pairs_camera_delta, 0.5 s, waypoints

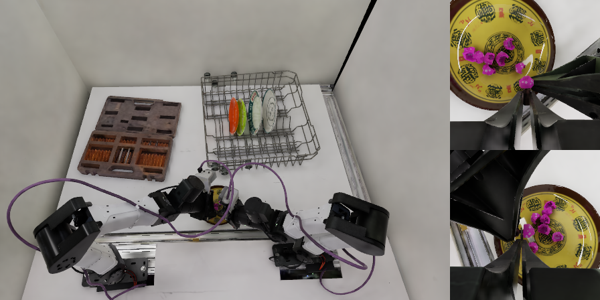R -18 219 961, -84 -11 53, 41 -77 49, 2. L -43 214 951, 59 11 80, 79 12 -60, 11. Camera 984, 2 -53 -85

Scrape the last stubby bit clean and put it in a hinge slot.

R: position x=+14 y=-20 z=+13 rotation rx=+0.0 ry=+3.0 rz=+3.9 grip=-2 | L: position x=+0 y=+0 z=+0 rotation rx=-0.2 ry=+0.1 rz=+0.1 grip=-11
